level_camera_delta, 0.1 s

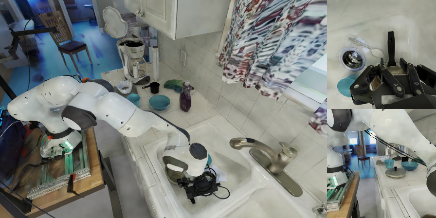R 139 857 327, 2 100 2, -96 2 -27, 46. Camera 739, 0 68 73, 100 0 0

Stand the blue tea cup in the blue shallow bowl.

R502475511507525502492
